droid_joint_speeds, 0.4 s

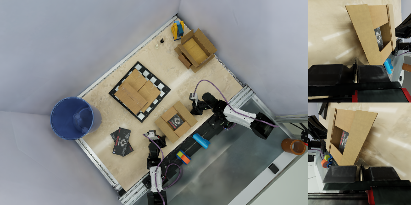R joints 13 54 7 1 -37 13, 162 -153 33, 39 71 -58, 41 -70 -58, 0. L joints -36 69 9 20 19 -30, 162 95 21, 38 -69 -62, -39 -73 56, 0. Camera 276 84 1353, 8 -7 -99, -66 -75 0

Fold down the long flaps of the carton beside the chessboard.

[0.00, 0.02, 0.00, -0.13, -0.13, -0.11, 1.00, 0.11, -0.03, -0.08, -0.15, 0.12, 0.12, 1.00]
